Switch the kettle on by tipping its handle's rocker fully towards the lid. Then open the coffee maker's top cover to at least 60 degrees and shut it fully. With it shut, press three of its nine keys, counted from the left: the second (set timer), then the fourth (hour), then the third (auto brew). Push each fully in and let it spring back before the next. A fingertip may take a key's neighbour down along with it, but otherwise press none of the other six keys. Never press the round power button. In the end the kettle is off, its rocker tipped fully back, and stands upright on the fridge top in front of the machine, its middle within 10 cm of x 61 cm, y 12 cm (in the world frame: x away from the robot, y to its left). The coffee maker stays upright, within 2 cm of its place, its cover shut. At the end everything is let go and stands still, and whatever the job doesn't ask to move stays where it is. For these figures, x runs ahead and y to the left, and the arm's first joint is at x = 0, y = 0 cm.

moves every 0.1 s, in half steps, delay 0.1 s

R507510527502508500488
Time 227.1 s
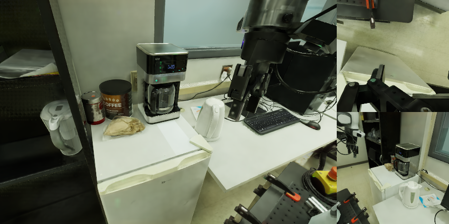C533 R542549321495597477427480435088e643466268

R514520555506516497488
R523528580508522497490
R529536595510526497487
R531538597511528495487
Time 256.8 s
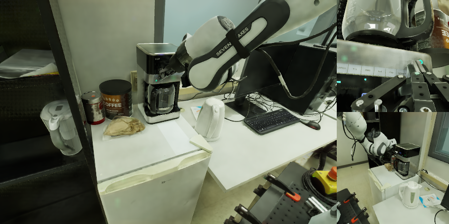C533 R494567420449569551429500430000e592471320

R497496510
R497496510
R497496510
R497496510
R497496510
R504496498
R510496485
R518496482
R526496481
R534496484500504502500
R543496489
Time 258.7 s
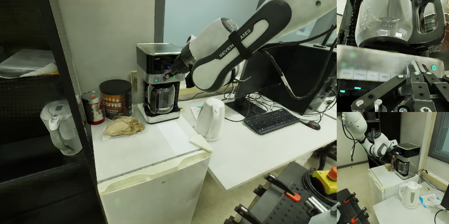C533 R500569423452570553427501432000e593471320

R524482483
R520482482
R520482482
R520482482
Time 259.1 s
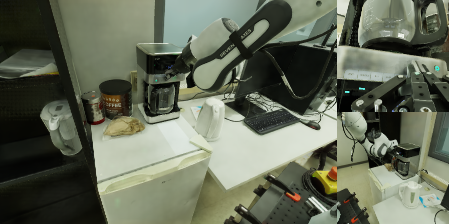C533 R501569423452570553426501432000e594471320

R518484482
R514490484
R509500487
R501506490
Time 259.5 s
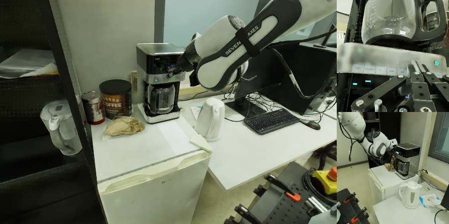C533 R504566422451569554426500433000e596469318

R496508496
R494506501
R494504505
R495502507
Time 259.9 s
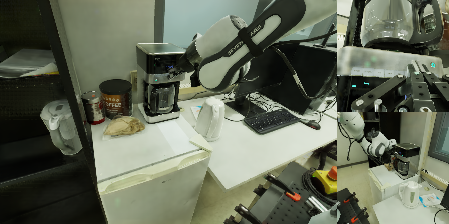C533 R504567420451569554426499433000e596469317

R497502506
R495504507
R495504507
R495502507
R495502507
R495500507
R494500505
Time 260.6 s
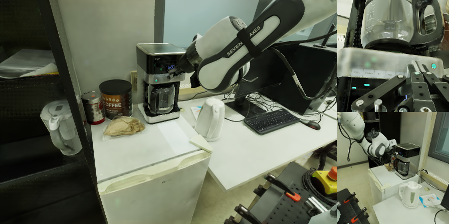C533 R504567421452569554426500433000e596469318

R496500504
hold
hold
hold
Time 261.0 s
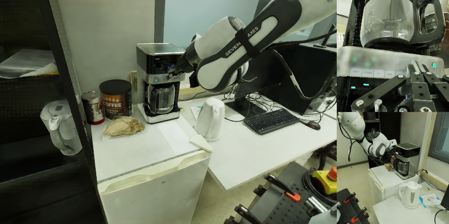C533 R503567421451569554426500433000e596469318

hold
R500498502
R499498506
R497500510
R496500515
R496502515
R496502515
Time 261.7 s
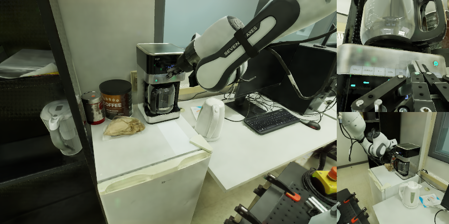C533 R503567422451568554425500433000e595470319

R495504513
R495504511
R497504506
R499502506
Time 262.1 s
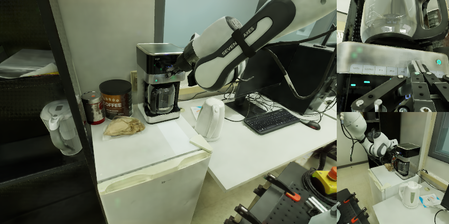C533 R502567424451568554425499434000e595470320

R500502504
R500502504
R500502504
R500502504
R501502506
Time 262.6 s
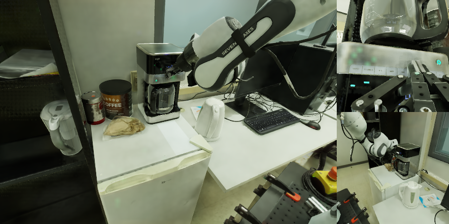C533 R502567424451568554425499434000e595470320

R501502506
R501500506
R499500508
R499500510502502498500
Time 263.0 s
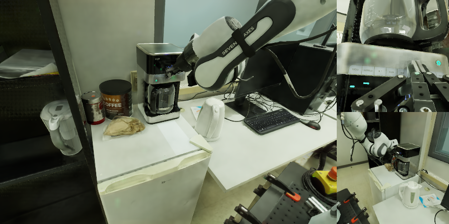C533 R502567424451569554426499433000e595470320

R499498510
R499498510
R499498510
R499498510
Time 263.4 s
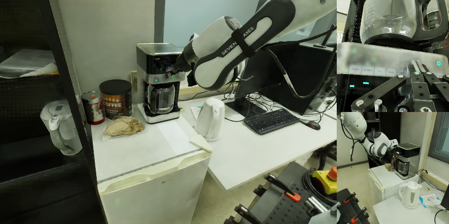C533 R502567424452569554426500433000e595470320

R499498510
R499498510
R499498510
R499498510
R504498498
R509498487
R510498485500500502500
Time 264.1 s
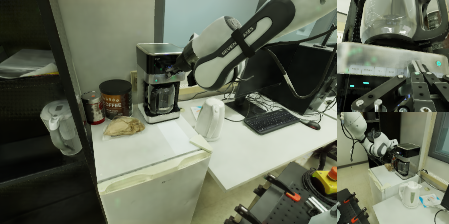C533 R502567424452569554426500433000e594470320

R510498479
R509498473
R503498470500498502500
R498498468
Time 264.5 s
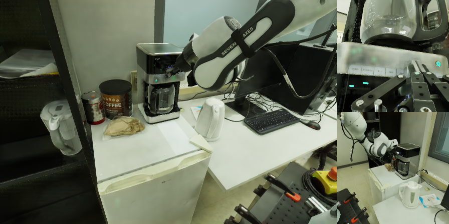C533 R502567424452569554426501433000e594470320

R495496468
R493496471
R491496475500498502500
R498496480
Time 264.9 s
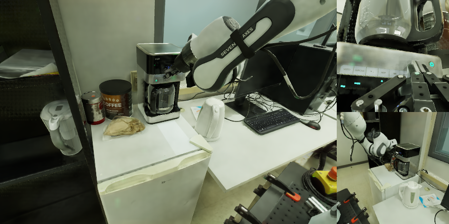C533 R499567421451569553427501432000e594470319

R502496484
R504496485
R504496485
R504496485
R504496485
R504496485
R505496487
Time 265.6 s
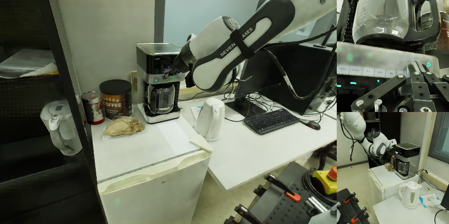C533 R499567421451569553427501431000e593470319

R507498489
R509498493
R508496495
R506496499
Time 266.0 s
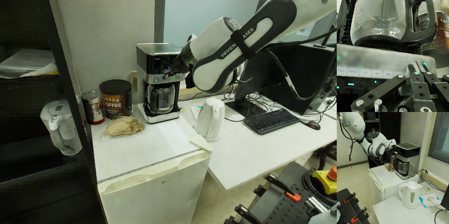C533 R499567420450569553427500432000e594470318

hold
hold
hold
hold
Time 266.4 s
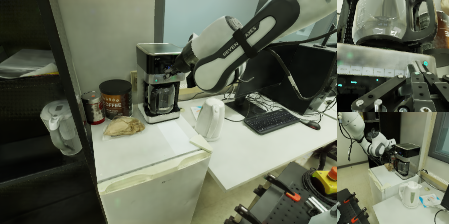C533 R500567419450568553427500432000e594469318

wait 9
R496504504
R495504509
R493504513
R490502517
R488500521
R488500523
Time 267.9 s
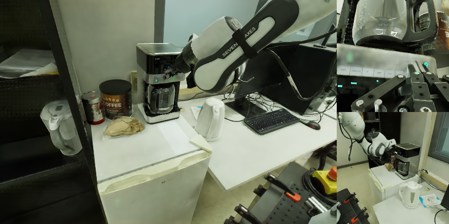C533 R500567420450569553427500432000e594470318

R488500521
R488502519
R490502515
R489502513
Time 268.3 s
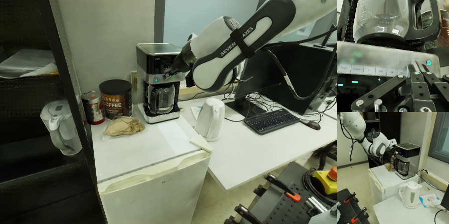C533 R499567421450568553427500432000e594470319

R491500511
R491500511
R493500511
R493500509
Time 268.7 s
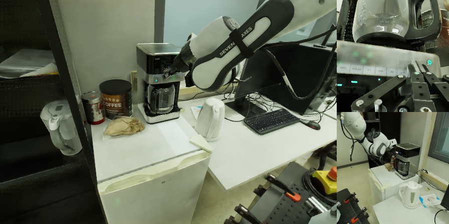C533 R499567422450568553427500432000e593470319

R495502509
R495502507
R496502504
R496500504
